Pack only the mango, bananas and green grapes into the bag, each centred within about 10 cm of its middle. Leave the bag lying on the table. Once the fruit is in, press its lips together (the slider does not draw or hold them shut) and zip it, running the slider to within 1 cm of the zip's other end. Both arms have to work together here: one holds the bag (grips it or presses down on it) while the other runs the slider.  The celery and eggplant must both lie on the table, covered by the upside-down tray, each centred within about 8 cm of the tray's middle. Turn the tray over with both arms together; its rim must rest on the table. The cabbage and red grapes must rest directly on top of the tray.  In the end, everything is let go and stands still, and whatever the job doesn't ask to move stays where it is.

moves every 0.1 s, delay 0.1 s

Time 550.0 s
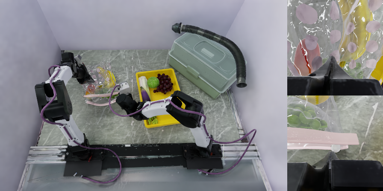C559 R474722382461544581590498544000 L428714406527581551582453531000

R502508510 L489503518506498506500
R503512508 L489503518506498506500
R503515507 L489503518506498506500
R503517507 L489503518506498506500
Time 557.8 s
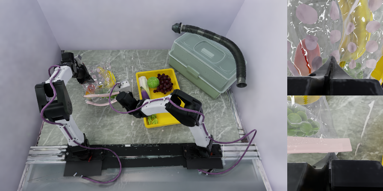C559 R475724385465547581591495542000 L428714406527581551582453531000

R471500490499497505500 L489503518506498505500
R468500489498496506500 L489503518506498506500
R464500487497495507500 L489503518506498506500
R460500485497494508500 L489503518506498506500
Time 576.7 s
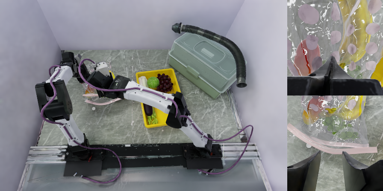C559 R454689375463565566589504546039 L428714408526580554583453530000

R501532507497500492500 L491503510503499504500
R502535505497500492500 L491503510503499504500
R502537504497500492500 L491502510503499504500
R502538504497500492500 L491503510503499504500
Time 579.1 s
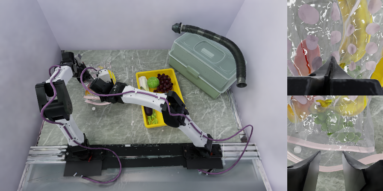C559 R453706378466567566589501545039 L428714408526580554583453530000

R508527499499502496500 L491503510503499504500
R509527499499502496500 L491503510503499504500
R509525499499502496500 L491503510503499504500
R509525499498503495500 L491503510503499504500
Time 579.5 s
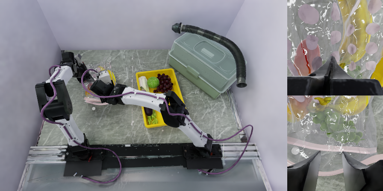C559 R453710378466566566589502545039 L428714408526580554583453530000

R509525499498503495500 L491503510503499504500
R509527499498503495500 L491503510503499504500
R509527499498502495500 L491503510503499504500
R508530499499502495500 L491503510503499504500
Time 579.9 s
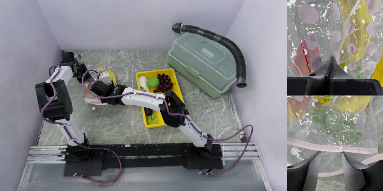C559 R453710378466566567590502544039 L428714408526580554583453530000

R508533499498502495500 L491503510503499504500
R508534499498502495500 L491503510503499504500
R510534499498502494500 L491503510503499504500
R510536497498502494500 L491503510503499504500
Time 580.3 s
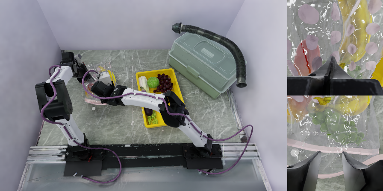C559 R453711379465565567590503544039 L428714408526580554583453530000

R510538497497502493500 L491503510503499504500
R511540497497502493500 L491502510503499504500
R511540497497502493500 L491503510503499504500
R511542496497502492500 L491503510503499504500
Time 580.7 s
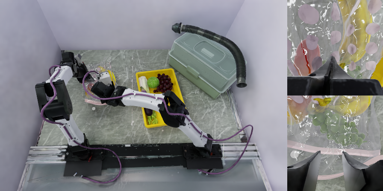C559 R452712379465564568590504543039 L428714408526580554583453530000

R511545496496502492500 L491503510503499504500
R512547496496502492500 L491503510503499504500
R512547497496502492500 L491503510503499504500
R512547496495502491500 L491503510503499504500
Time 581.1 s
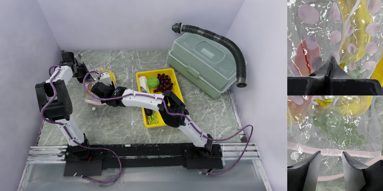C559 R452712380464563569590504543039 L428714408526580554583453530000

R513546495495501491500 L491503510503499504500
R513545494495501491500 L491503510503499504500
R513545494495501490500 L491503510503499504500
R513545494495501490500 L491503510503499504500
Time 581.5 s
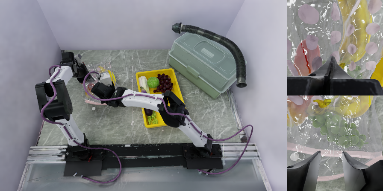C559 R452713380464563569590505543039 L428714408526580554583453530000

R513543494495501490500 L491503510503499504500
R513541494495501490500 L491503510503499504500
R500500500500500500500 L491503510503499504500
R500500500 L491503510503499504500
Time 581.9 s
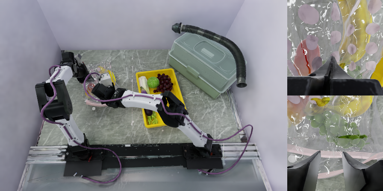C559 R452715380465562570591505541039 L428714408526580554583453530000

L491503510503499504500
L491503510503499504500
R503496495498498496500 L491500510503499504500
R505491491497497492500 L491498510503499504500
R509493486495496491500 L491496510503499504500
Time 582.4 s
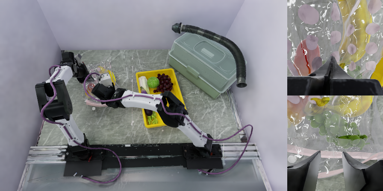C559 R452715380466563569591504541039 L428714408526580554583453530000

R512496484494497491500 L491495510503499504500
R509500485495497495500 L491493510503499504500
R508503486496498496500 L491491510503499504500
R507507488497498497500 L491489510504499504500
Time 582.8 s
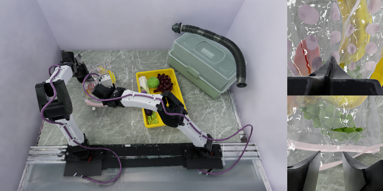C559 R455717378470568567591500541039 L428714408526581553583453531000

R507512490497498497500 L491487510504499504500
R504511492498499498500 L491488510504499505500
R504513495 L491488510504499504500
R504512495498499498500 L491488511505499504500
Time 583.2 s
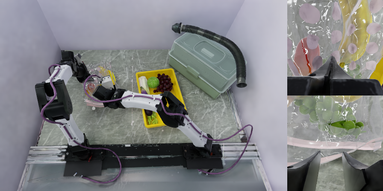C559 R456719377470569566591500541039 L427713407526582552583454532000

R504516495498499498500 L492488512506499504500
R504519496498499497500 L492488513506499504500
R504521496497498497500 L492488513506499504500
R504524496497498497500 L493488513506500503500
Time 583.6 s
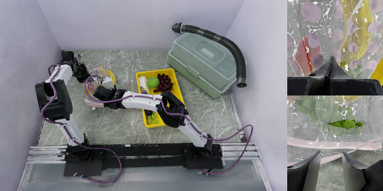C559 R456720377470568566591500541039 L427714407525582551583455532000

R504527496497498496500 L495488512507500502500
R504529496497498496500 L497490511506501501500
R504529495497498496500 L499493508505501501500
R504529495497498496500 L500493508505501500500
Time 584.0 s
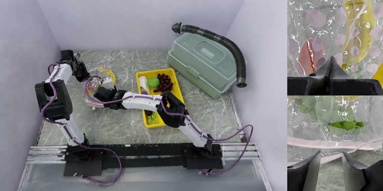C559 R456720377469567567591501541039 L425712409522582553584457532000

R504528495496498495500 L500494506504501500500
R505528495495498495500 L500495504
R505527495495498495500 L501496502
R505527495495498495500 L502497501
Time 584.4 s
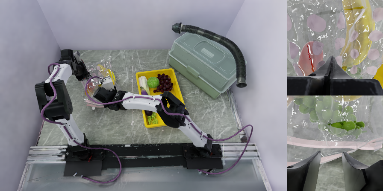C559 R456720377469567568591501541039 L425712410521581555585457530000

R505527495495498495500 L502497501
R505527495495498495500 L502497500
R505527495495498495500 L502498500
R505527495495498495500 L502498500
R505527495495498495500 L502498499
R505527495495498495500 L501498499
R505527495495498495500
R505527495495498495500
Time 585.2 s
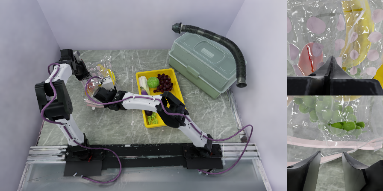C559 R456720377469567568591501541039 L425711410522580556585456530000

R505527495495498495500
R505527495495498495500
R505527495495498495500
R506515493496498495500 L500485499
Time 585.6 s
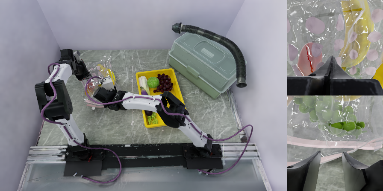C559 R456721377469567568591501541039 L425711410522580556585456530000

R508504492496498495500 L500470499
R510490491497498495500 L498453494500501501540
R512476491498498496500 L496444486501502501540
R519464497498493497461 L494455476502509504533
